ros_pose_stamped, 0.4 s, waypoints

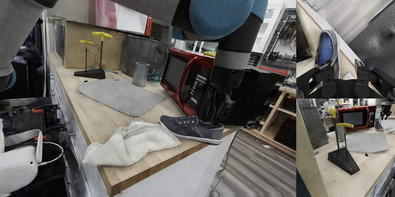R 659 -422 126, 13 -2 -99, -67 -74 -7, 38. Camera 240 -592 301, 61 70 -37, 79 -58 18
pose: {position: {x: 0.6585, y: -0.4221, z: 0.1256}, orientation: {x: -0.930, y: 0.360, z: -0.066, w: 0.014}}
gripper: {position: 0.0379}

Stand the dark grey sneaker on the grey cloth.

pose: {position: {x: 0.6985, y: -0.4140, z: 0.0916}, orientation: {x: -0.932, y: 0.359, z: -0.049, w: -0.017}}
gripper: {position: 0.0378}
